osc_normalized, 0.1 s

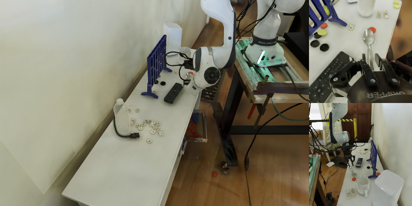R 359 90 40, 8 -71 -70, -100 -9 -2, 32. Camera 566 1070 825, 1 -72 -69, -100 0 -1

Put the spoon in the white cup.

[-0.001, -0.002, 0.000, 0.000, 0.000, 0.000, 0.28]
